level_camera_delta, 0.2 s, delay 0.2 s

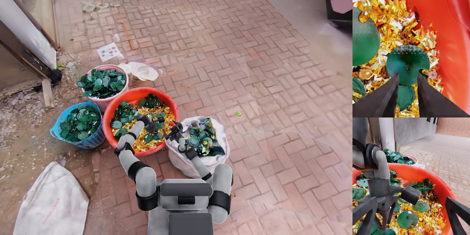R -47 1119 538, -62 6 79, 78 -11 62, 89. L -145 1290 566, 36 92 -17, 33 -30 -90, 24. Camera 1755, 0 88 47, 100 -1 0

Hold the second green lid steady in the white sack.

R500500500500500500501 L500517495500500500501
